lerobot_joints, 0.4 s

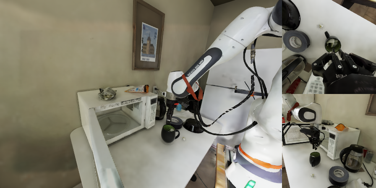R joints -1 -7 -10 -154 -2 146 -20, 401 -71 170, -1 1 -100, -18 98 1, 23. Camera 190 552 546, 58 -76 -29, -79 -62 5
{"j1.pos": -1.0, "j2.pos": -7.4, "j3.pos": -9.6, "j4.pos": -153.8, "j5.pos": -2.2, "j6.pos": 146.3, "j7.pos": -20.1, "grip.pos": 27}

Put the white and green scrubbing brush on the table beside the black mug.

{"j1.pos": -1.3, "j2.pos": -4.4, "j3.pos": -10.2, "j4.pos": -154.5, "j5.pos": -2.0, "j6.pos": 150.7, "j7.pos": -21.8, "grip.pos": 27}
